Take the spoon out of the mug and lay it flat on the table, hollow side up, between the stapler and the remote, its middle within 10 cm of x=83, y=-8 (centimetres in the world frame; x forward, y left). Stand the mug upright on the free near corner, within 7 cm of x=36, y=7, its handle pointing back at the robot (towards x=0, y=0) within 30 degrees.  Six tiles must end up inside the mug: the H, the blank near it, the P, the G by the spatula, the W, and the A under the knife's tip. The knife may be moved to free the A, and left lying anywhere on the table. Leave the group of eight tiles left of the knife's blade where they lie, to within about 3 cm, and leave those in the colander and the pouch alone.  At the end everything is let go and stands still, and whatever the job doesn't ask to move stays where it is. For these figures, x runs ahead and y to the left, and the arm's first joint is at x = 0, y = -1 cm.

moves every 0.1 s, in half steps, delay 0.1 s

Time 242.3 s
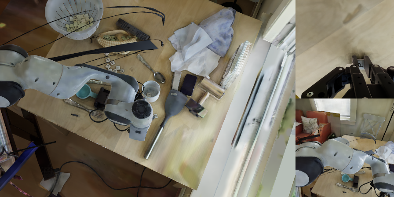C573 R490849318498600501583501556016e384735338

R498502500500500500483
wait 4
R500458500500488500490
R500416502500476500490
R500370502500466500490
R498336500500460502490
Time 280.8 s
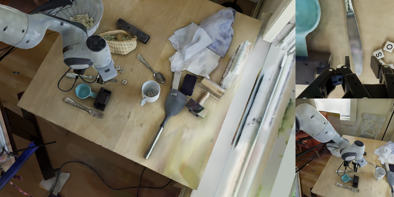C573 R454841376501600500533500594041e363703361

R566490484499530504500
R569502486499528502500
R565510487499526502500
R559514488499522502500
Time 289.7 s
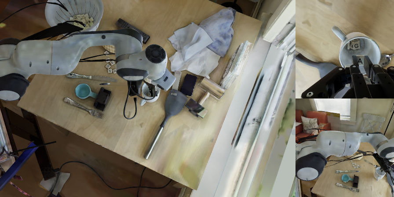C573 R502821355499600499485501599017e384740346

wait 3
R499524502
R497552505500500498490
R497570505e501510506
R501580504
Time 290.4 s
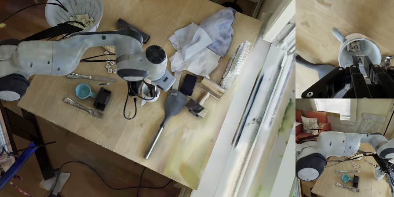C573 R501825356498600499485501599017e384742346

R502568501
R506552501
R508532500
R508520500
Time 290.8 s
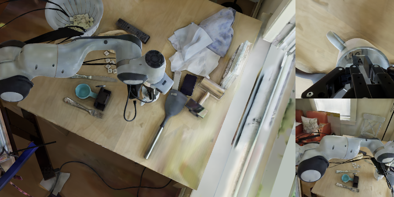C573 R500834356497600499485501599017e385745346

R510510500501502494514
R510506500501502494508
R508504500501502496508
R506504501
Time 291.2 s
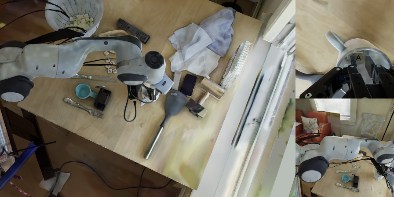C573 R500835356498600499485501599024e385745346

R506504501
R506504501
R506504501
R504504501
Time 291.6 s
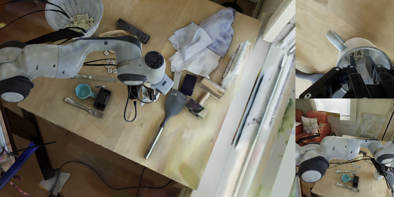C573 R501835356499600499485501599024e385745346

R502504500
hold
hold
R490464500
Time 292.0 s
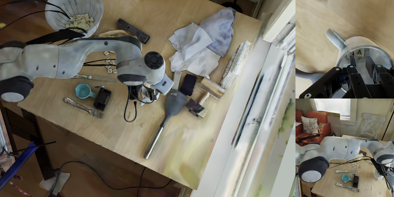C573 R501835356500600499485501599024e384744346

R481426498
R482382500500498500500
R484344502500492502500
R480374521499490504511
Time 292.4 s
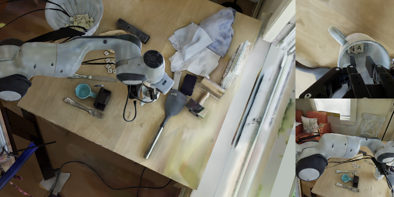C573 R503825356503600500486500599024e384739346

R471422532498488507511
R468472539498488507509
R469504534496488507500
R474514527496490507500
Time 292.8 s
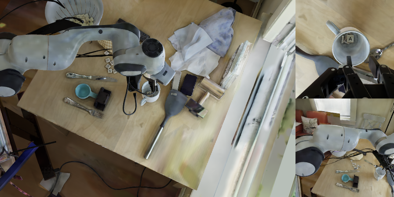C573 R502816361502600501482500598035e382733347

R481508517497492505500
R487504513499492502500
R490502511499492502500
R493504512499492502500
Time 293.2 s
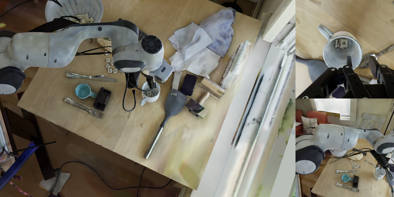C573 R500818364500600500480500598035e382733349

R493504514498494500500
R496502509496494501500
R498500507496494501500
R499498502496496501500
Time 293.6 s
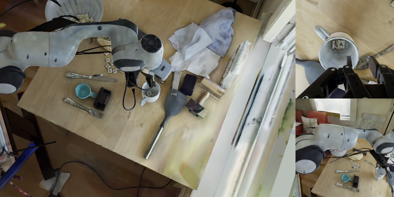C573 R499819366500600501479499598035e382733349

hold
hold
hold
hold
hold
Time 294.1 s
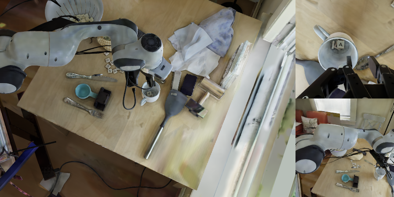C573 R499819366500600500479500598035e382733350

hold
R499498496
R497500497
hold
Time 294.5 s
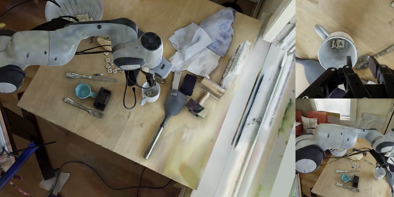C573 R499819366500600499478501598035e382734350

hold
hold
hold
hold
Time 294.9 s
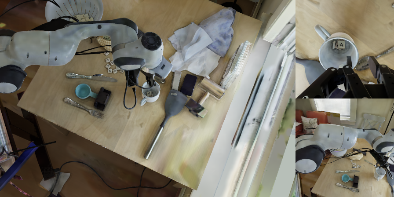C573 R499819366499600499478501597035e382735350

R502516501
R506532501502498500500
R507542502
R509548502
R511546502
R513542501
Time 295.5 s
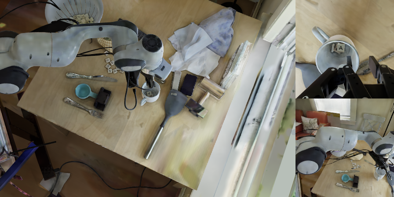C573 R498825366498600498477501597035e383738350

R515536501505502495500
R516530500505502495500
R516520500505502495500
R517512502505502495500
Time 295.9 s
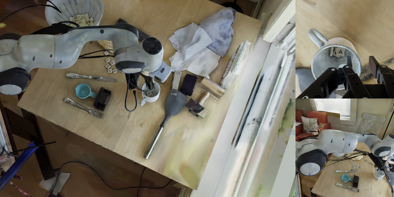C573 R498830366497600498477502597035e383740350

R517504502505502495464
R515502503505502495464
R515502501505502495466
R513502501505502495476
